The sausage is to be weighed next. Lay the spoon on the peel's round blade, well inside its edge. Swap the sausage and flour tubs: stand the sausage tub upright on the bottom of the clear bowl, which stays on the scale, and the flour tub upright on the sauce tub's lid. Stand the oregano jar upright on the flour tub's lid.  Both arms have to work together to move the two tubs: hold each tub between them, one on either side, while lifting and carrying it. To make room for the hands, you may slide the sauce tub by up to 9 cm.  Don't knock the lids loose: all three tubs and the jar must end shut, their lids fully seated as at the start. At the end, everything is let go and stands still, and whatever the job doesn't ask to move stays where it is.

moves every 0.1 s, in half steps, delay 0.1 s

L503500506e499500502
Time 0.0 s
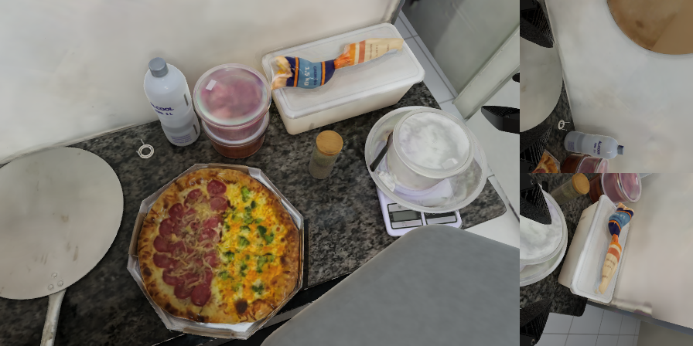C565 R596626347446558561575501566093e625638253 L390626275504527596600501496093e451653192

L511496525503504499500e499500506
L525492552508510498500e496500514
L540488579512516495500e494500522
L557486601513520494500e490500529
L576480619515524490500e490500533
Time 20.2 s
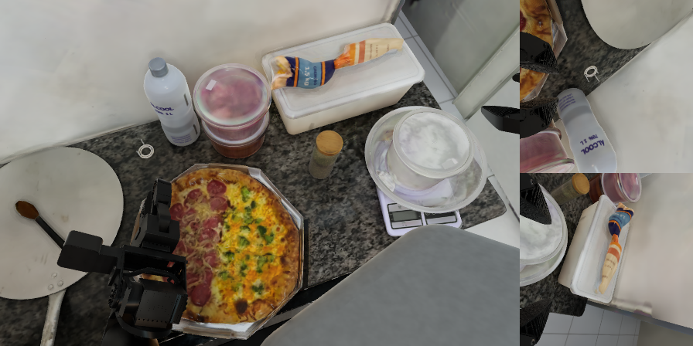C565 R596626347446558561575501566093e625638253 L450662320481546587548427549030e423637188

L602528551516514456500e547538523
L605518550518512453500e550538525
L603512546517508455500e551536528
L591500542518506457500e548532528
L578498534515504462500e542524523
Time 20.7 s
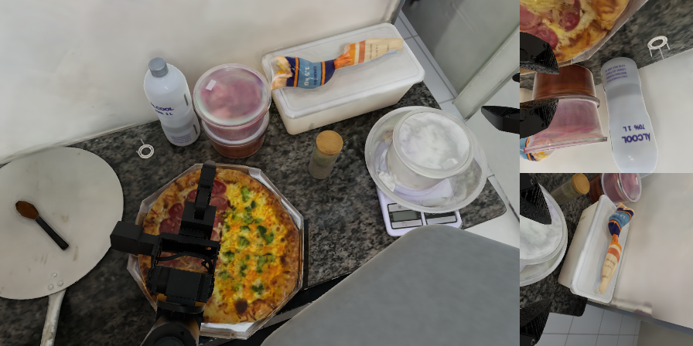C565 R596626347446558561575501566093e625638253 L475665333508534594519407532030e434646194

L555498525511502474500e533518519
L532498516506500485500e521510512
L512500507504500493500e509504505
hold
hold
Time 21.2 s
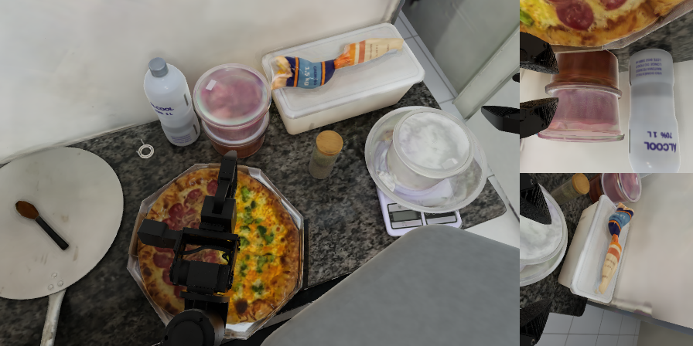C565 R596626347446558561575501566093e625638253 L485664337514524596503403524030e441649197

hold
hold
L500502507498500499494
L503504515498500499494
L503500518500500500495
L502500517
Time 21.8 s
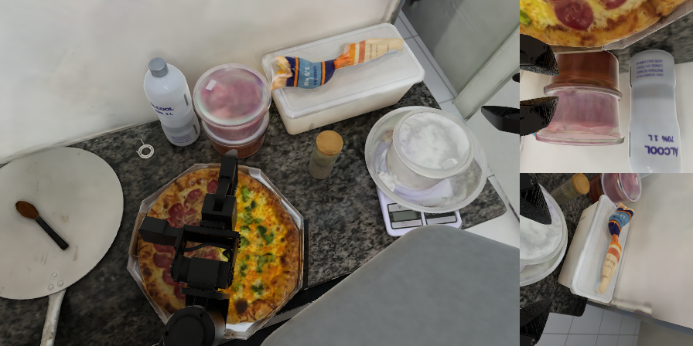C565 R596626347446558561575501566093e625638253 L485665339514525596503403525026e441650198

L503502515
L502502513
L503502511
L503500511
L503500511
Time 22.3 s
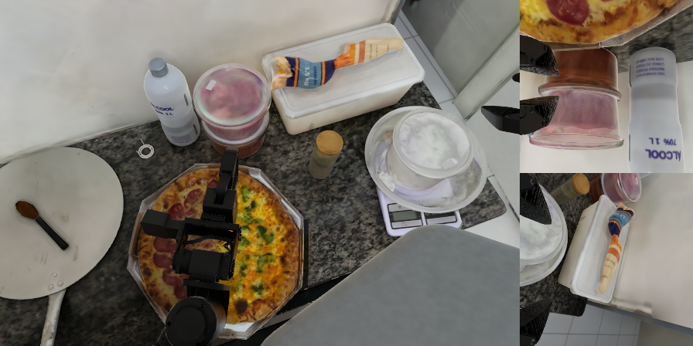C565 R596626347446558561575501566093e625638253 L485666342514525596503403525025e442650201

L504500509
L502500508
L504500509
L501500510
L504500509
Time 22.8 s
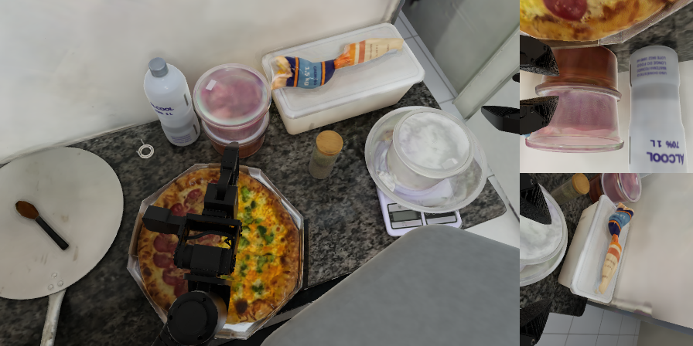C565 R596626347446558561575501566093e625638253 L486667344514525596503403525025e443651203

L502500508
L502500508
L502500508
L504500509
L502498508
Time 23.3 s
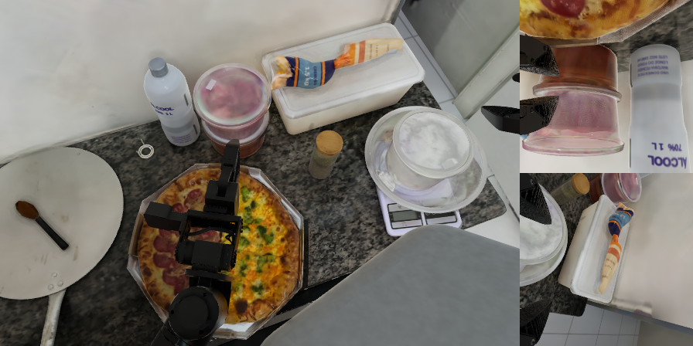C565 R596626347446558561575501566093e625638253 L486667346514525596503403525025e444651204

L500498504502500501476
L501496503502500501476
L501494503502500501483
L499502502500500500493
L500502500500500500493
